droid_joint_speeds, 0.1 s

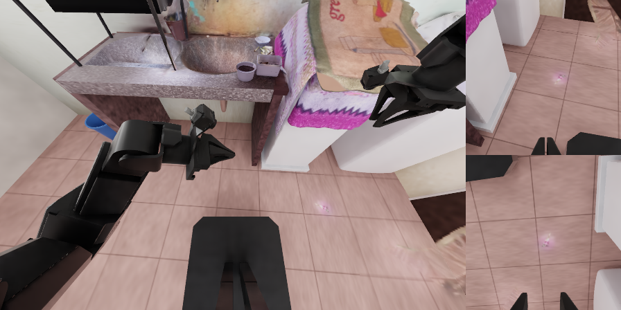R joints -103 70 101 -112 -94 41 89, 437 -310 180, 1 1 -100, 99 -13 0, 20. L joints 17 -30 -25 133 63 -24 -69, 367 32 139, 16 -87 -47, -99 -17 -1, 1. Torso joints 60. Base. Camera 217 26 398, 50 0 -87, 0 -100 0

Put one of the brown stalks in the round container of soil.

[0.00, 0.00, 0.00, 0.00, 0.00, 0.00, 0.00, 0.80, 0.00, 0.00, 0.00, 0.00, 0.00, 0.00, 0.00, 0.99, 0.000, 0.049, -0.003, 0.02]
